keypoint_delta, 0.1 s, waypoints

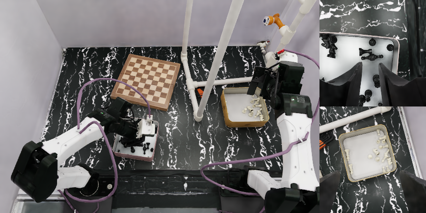R 381 693 480, 21 59 78, 97 -3 -23, 92. L -76 875 352, 70 71 -7, -10 0 -100, 25. Camera 969, -1 86 51, 100 1 0

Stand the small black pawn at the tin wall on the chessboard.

R500500500 L509498505496499491500501481
